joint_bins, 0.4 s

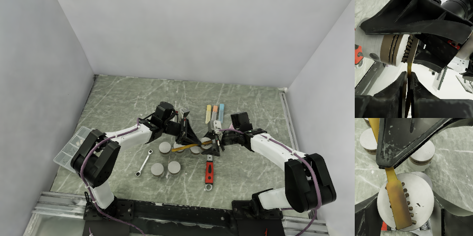R joints 16 83 42 -16 -64 -54, 244 -90 109, -1 93 -36, 100 1 1, 55. L joints -36 104 61 6 57 -69, 237 -63 161, -13 -94 -32, 13 -33 94, 6. Camera -109 26 901, 53 0 -85, -1 -100 0

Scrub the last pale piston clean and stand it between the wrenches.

128 129 128 129 127 127 41 123 132 124 133 128 126 0
